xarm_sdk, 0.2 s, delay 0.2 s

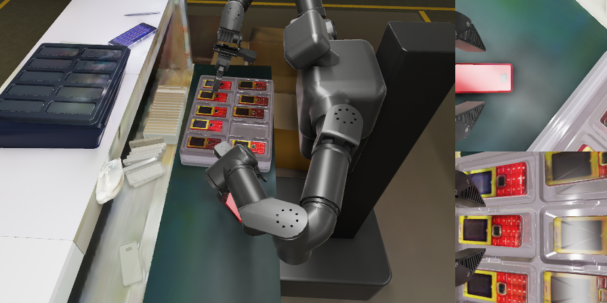R 362 -340 124, 25 -3 -97, 6 100 -1, 61. L 257 180 65, 15 -16 -98, -79 -61 -2, 73. Camera 237 817 1032, 4 -65 -76, -100 -6 0
right.set_servo_cartesian([361.7, -339.7, 124.2, -179.1, 14.6, 176.7])
right.set_gripper_position(480)
left.set_servo_cartesian([256.9, 179.7, 64.8, -179.0, -12.6, -52.6])
left.set_gripper_position(573)

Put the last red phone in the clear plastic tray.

right.set_servo_cartesian([361.7, -339.8, 124.2, -179.1, 14.6, 176.6])
right.set_gripper_position(474)
left.set_servo_cartesian([263.7, 167.8, 29.5, -179.8, -15.1, -51.9])
left.set_gripper_position(580)
